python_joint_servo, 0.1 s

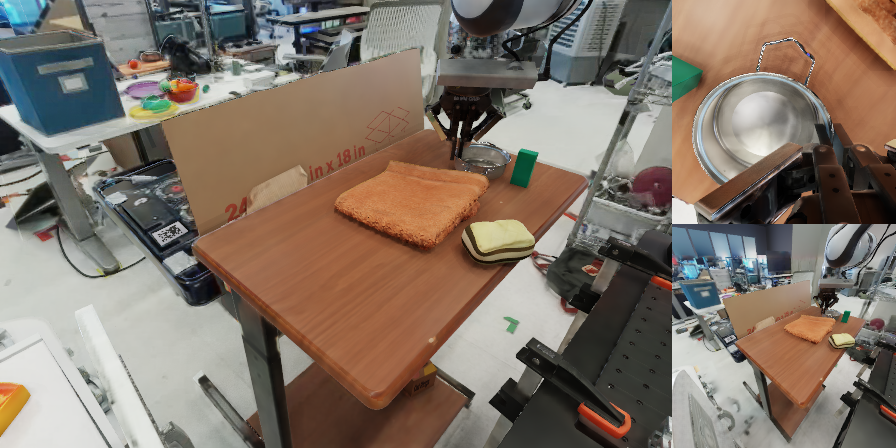R joints -11 38 -1 -102 -1 141 39, 642 -129 32, 0 0 -100, 77 64 0, 8. Camera 287 476 343, 61 -54 -58, -66 -75 -1
arm.servo_j([-0.188, 0.667, -0.015, -1.789, -0.018, 2.458, 0.683])
arm.gripper.move(0.008)

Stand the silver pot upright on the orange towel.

arm.servo_j([-0.188, 0.687, -0.015, -1.774, -0.018, 2.463, 0.681])
arm.gripper.move(0.000)
